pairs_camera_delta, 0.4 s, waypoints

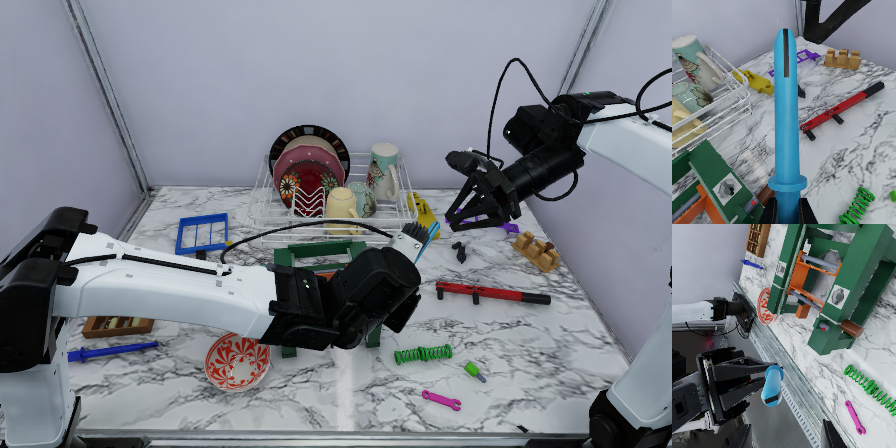R 196 -9 595, -81 53 25, 48 37 79, 38. L 103 85 585, 51 -18 84, 78 50 -37, 13. Camera 652, 2 -77 -64

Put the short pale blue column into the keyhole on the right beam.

R: position x=-2 y=-2 z=-11 rotation rx=+0.2 ry=-1.1 rz=+0.2 grip=+1 | L: position x=+1 y=-9 z=-3 rotation rx=+0.7 ry=+0.4 rz=-2.2 grip=-13
